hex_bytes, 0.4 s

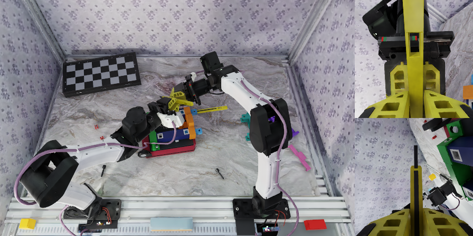R -16 747 520, -92 32 -22, 38 82 -43, 11. L -10 729 491, 69 6 72, 37 82 -43, 11. Camera 953, 0 86 50, 100 0 0

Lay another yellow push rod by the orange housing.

800800800800800800FFF7FB7FC78C800800800A71
